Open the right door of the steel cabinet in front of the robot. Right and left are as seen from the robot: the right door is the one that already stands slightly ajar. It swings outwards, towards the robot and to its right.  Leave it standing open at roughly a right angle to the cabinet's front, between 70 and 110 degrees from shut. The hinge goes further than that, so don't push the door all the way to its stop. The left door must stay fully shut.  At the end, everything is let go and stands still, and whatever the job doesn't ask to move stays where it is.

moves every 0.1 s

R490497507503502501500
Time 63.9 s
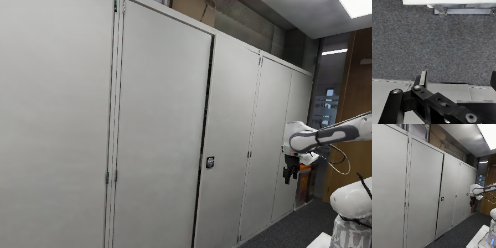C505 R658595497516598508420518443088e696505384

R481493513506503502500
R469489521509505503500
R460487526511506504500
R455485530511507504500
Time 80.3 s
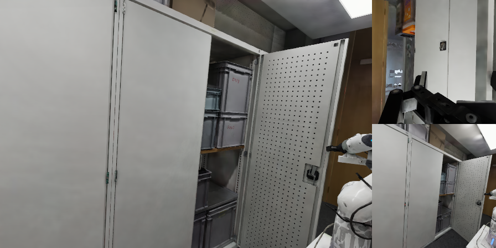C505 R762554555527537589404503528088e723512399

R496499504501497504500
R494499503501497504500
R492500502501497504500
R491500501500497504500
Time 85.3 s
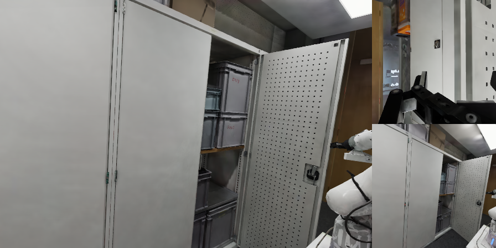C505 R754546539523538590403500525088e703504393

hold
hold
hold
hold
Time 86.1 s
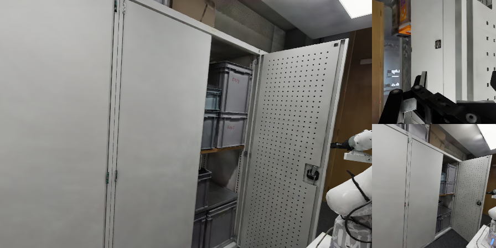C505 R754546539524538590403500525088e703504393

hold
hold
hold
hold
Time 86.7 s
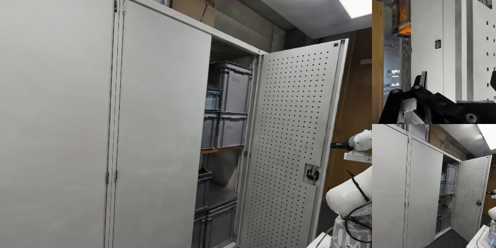C505 R754546539524538590403500525088e703504393

done
